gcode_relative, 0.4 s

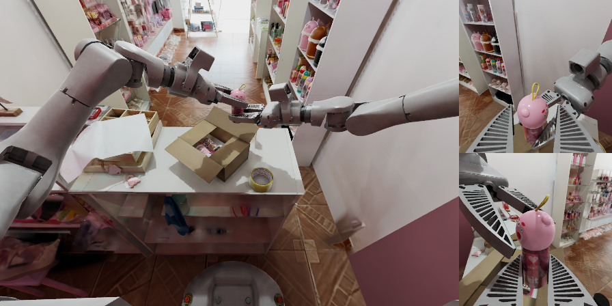R 641 4 211, 43 85 -31, 89 -45 0, 48. L 633 0 279, 40 -77 -50, -89 -46 1, 81. Base. Head 0 48. Camera 61 27 624, 67 0 -74, 1 -100 0

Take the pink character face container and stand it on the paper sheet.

T1 G91 G1 X0.0 Y0.0 Z0.0 A0.0 B0.0 C0.0 S37.7
T2 G91 G1 X2.3 Y-2.9 Z-1.5 A-0.2 B-0.1 C0.0 S82.2
